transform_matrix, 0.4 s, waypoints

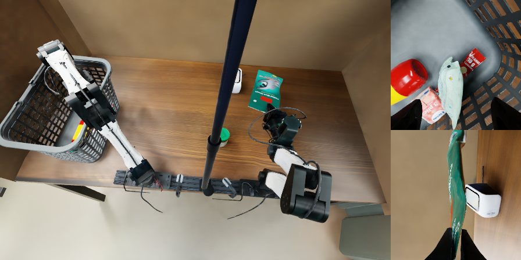R 331 -260 175, 98 10 -18, -18 4 -98, 10. L 319 550 189, 11 6 -99, 72 -69 4, 60. Camera -188 46 881, 47 2 -88, 8 -100 2
right matrix: 0.094 -0.182 0.979 0.331 -0.994 0.045 0.103 -0.260 -0.062 -0.982 -0.177 0.175; gripper: 0.010
left matrix: 0.686 0.719 0.114 0.319 0.717 -0.694 0.063 0.550 0.124 0.039 -0.992 0.189; gripper: 0.060

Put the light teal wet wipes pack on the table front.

right matrix: 0.093 -0.182 0.979 0.331 -0.994 0.045 0.103 -0.259 -0.063 -0.982 -0.177 0.175; gripper: 0.000
left matrix: 0.735 0.678 -0.004 0.311 0.678 -0.735 -0.017 0.540 -0.014 0.010 -1.000 0.152
